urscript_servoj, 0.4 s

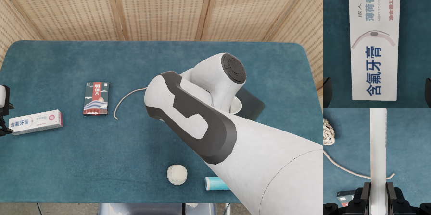R joints -10 4 31 -135 43 148 41, 503 -6 191, 12 47 -88, -98 20 -2, 13. L joints 16 14 14 -130 -6 144 67, 460 525 106, -1 0 -100, -97 -23 1, 85. Camera 233 -21 857, 36 1 -93, 3 -100 0
servoj([-0.1705, 0.0674, 0.5415, -2.3621, 0.7586, 2.5906, 0.7196]) # right
rq_move(216) # right
servoj([0.2807, 0.2516, 0.2466, -2.2687, -0.1027, 2.5066, 1.1662]) # left
rq_move(0) # left

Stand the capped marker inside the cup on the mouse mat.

servoj([-0.2655, 0.0312, 0.4656, -2.3608, 0.9480, 2.4500, 0.4628]) # right
rq_move(255) # right
rq_move(1) # left
